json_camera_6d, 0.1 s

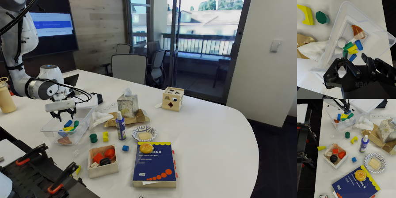R -495 120 949, -6 81 59, -92 18 -34, 61. Camera 638, -2 -90 -44
{"arm": {"position": [-0.495, 0.120, 0.949], "rotation": [0.380, 0.564, -0.733, -0.923, 0.180, -0.340], "gripper": 0.061}}

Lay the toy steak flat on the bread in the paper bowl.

{"arm": {"position": [-0.508, 0.127, 0.930], "rotation": [0.452, 0.358, -0.817, -0.892, 0.181, -0.414], "gripper": 0.070}}
